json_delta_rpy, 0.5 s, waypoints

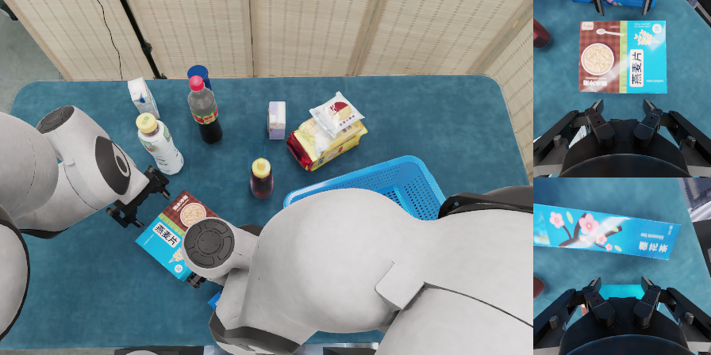R 260 109 44, 9 12 -99, -81 59 0, 78. L 376 267 46, -16 -22 -96, -80 60 0, 78. Camera 130 -14 851, 38 1 -92, 2 -100 0

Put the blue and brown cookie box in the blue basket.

{"right": {"position": {"x": 1.9, "y": 3.1, "z": -6.1}, "rotation": {"roll": 0.2, "pitch": 0.0, "yaw": -0.5}}, "left": {"position": {"x": 5.2, "y": 2.5, "z": -9.9}, "rotation": {"roll": 0.9, "pitch": -0.3, "yaw": -0.2}}}
